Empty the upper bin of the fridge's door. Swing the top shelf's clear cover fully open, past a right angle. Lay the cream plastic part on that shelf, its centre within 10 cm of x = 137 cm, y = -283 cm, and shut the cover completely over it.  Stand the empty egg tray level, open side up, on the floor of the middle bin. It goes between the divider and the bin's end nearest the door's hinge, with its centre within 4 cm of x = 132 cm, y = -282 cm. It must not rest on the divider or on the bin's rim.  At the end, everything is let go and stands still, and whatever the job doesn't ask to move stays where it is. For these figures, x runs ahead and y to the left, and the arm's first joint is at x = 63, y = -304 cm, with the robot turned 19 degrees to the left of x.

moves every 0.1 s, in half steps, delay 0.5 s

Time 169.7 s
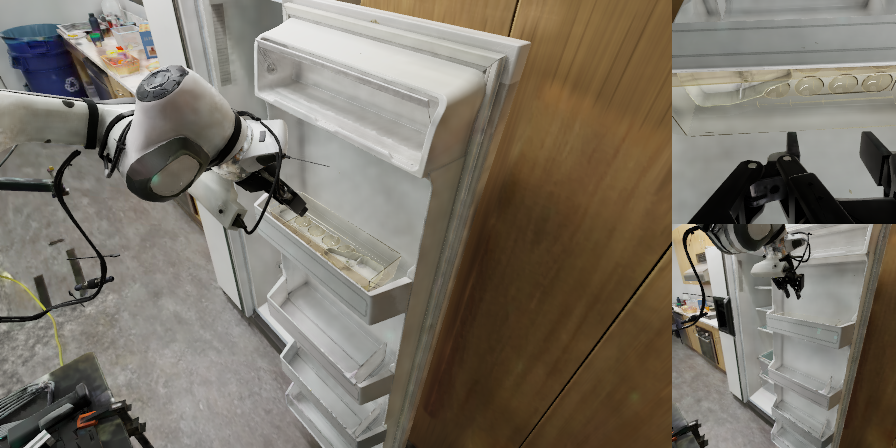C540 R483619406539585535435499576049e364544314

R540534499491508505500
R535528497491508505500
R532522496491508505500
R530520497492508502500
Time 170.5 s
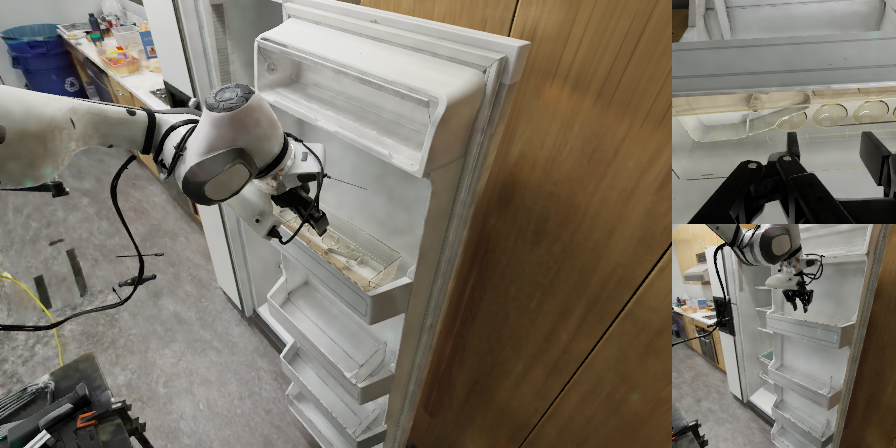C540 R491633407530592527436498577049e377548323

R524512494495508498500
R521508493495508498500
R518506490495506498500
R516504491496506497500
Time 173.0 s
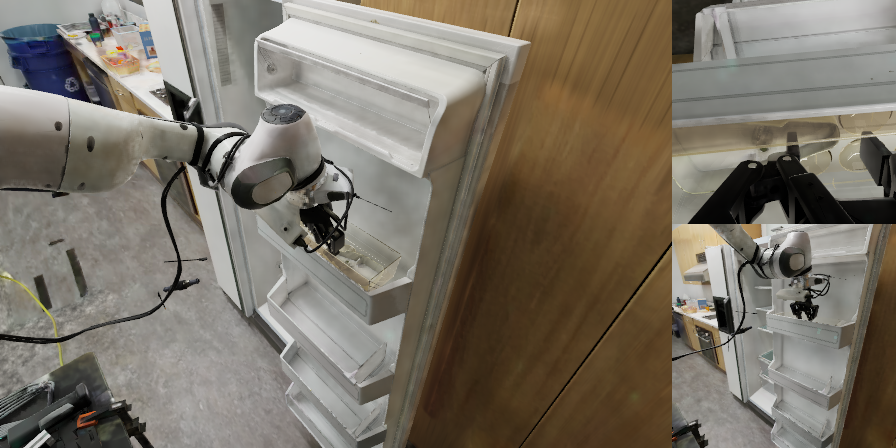C540 R498652409518597513440500580049e390557334

R495496503499516503460
R494496501499518503460
R494500501499518503464
R493500499499514503474
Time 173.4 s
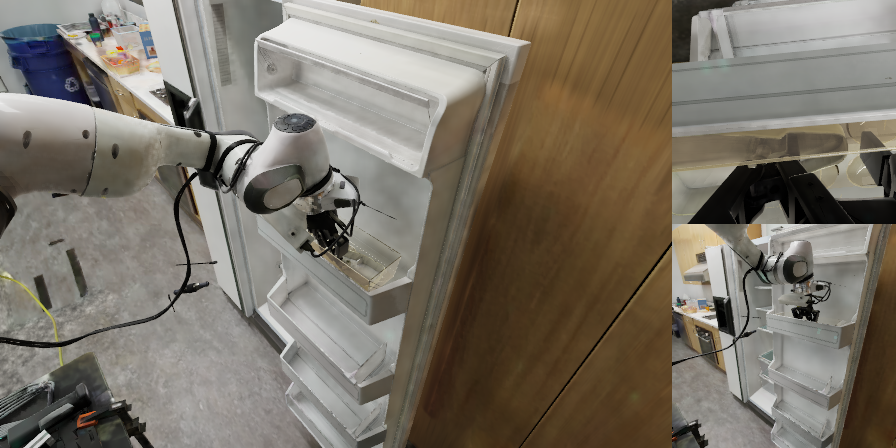C540 R499656410516598511441500581049e394560336

R493502499499510503483
R494478497500506500493
R493454492503504496495
R490428490507502487495
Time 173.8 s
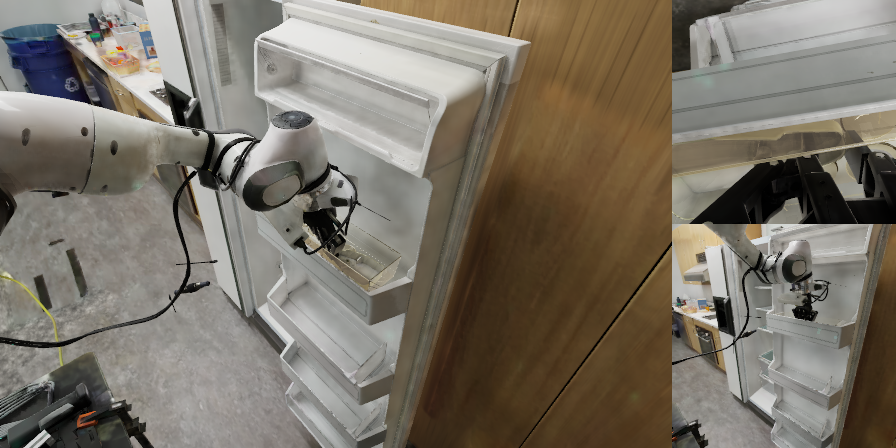C540 R499656411517598510448500585022e393560337

R482406484513502477495
R477404483516500471495
R467412477518500470495
R463444474514500479495
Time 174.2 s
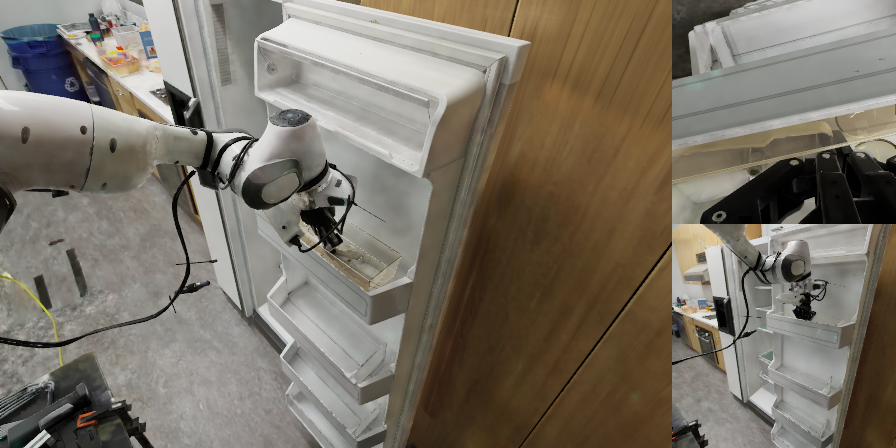C540 R499655411518598510452500588005e392560337

R464472476508500489495
R471492480504500495495
R478502485
R484502488
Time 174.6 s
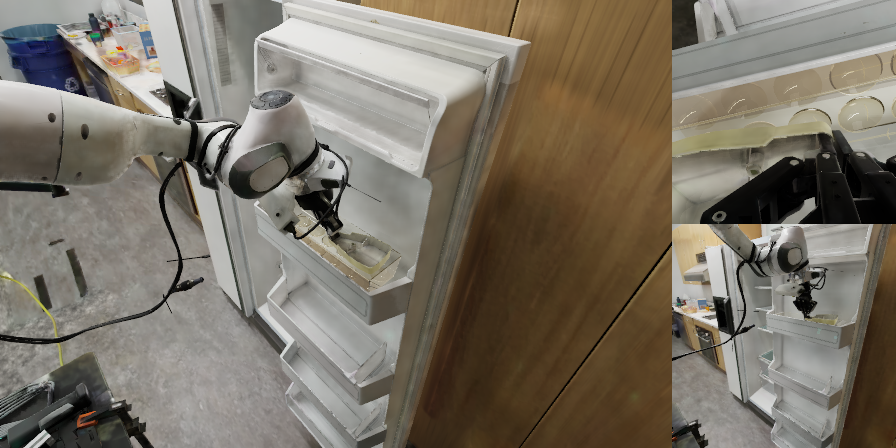C540 R501642412529594514453501588005e388556334

R485502490
R486498492
R489496492
R494496497
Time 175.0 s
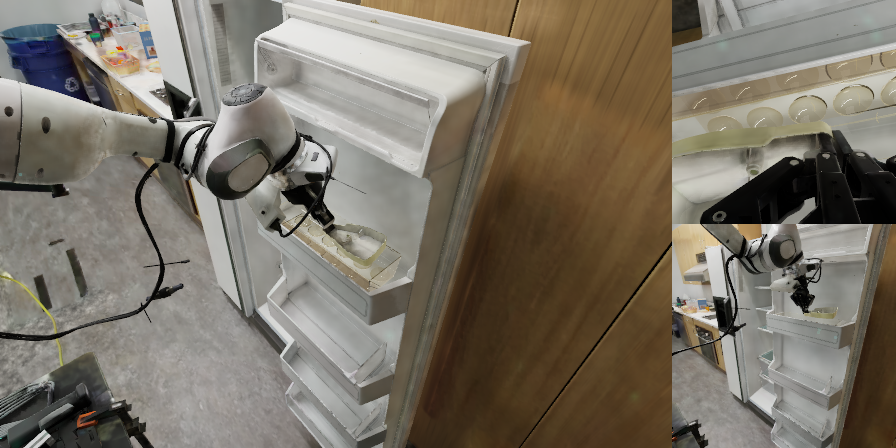C540 R498637410535592518453501588005e382552329

R497498499
hold
R504502503
R504502503
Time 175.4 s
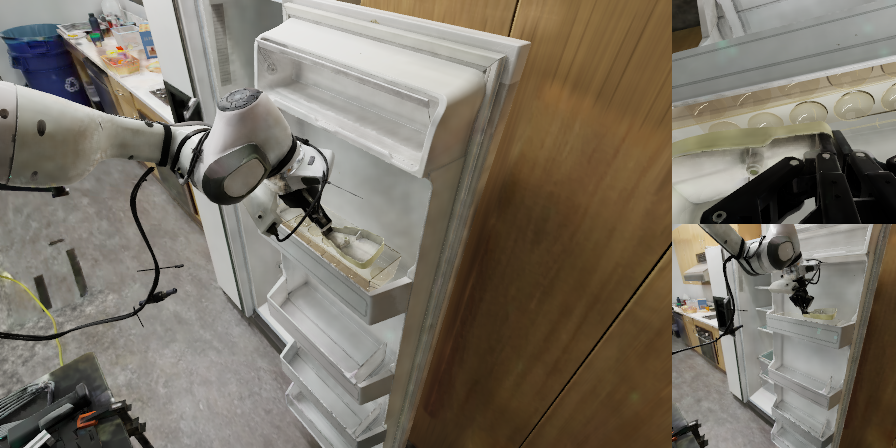C540 R497638409536592518453500588005e381551328

R504502503
R504502503
R504502503
R504502503
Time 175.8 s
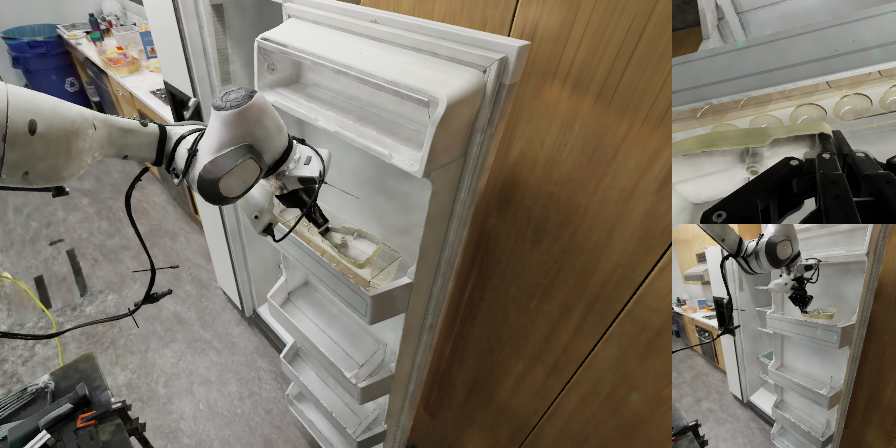C540 R496637408536591519453500588005e380550327

R504502503
R504502503
R487470489509496491495
R473438476518494483495
R451402465524490478495
R430374456527486474495
R419358460528484476495
R416356466526484477495
R420358478524486480495
R424362489522486481495
R433362498518488483495
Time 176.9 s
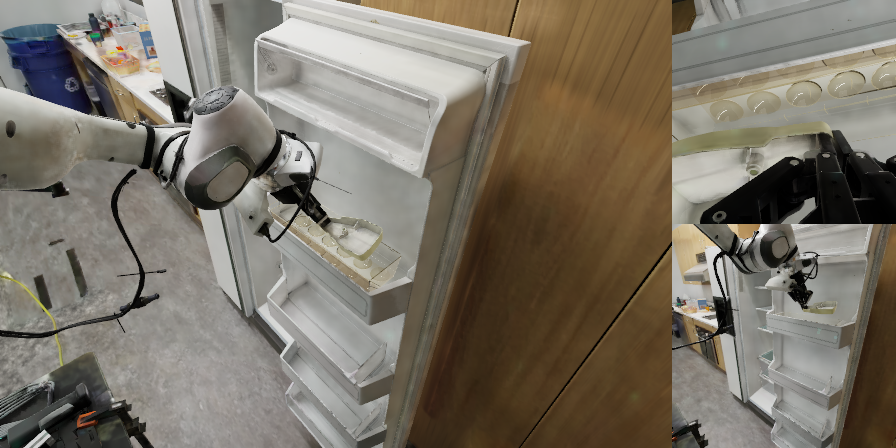C540 R496629409544586527452497587005e375548323

R443362504515488485495
R452362508512490489495
R458362511510490493495
R473370521506492494495
